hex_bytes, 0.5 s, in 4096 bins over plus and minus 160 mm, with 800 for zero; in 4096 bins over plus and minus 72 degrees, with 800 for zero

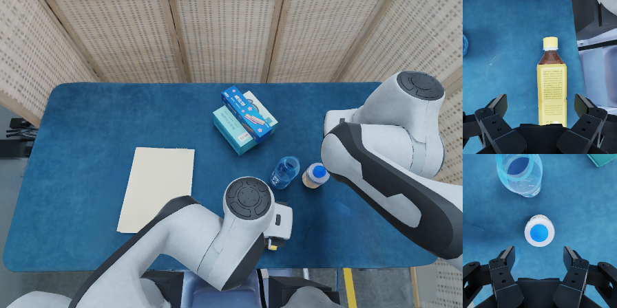R 297 634 241, 0 100 0, 19 0 98, 62. L 62 692 62, 9 99 -5, -18 -3 -98, 85. Camera 838, 2 93 37, 100 -2 0

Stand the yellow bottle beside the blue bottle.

7F77EF7F98067FD80243A7E28C48AD80272A7FE000
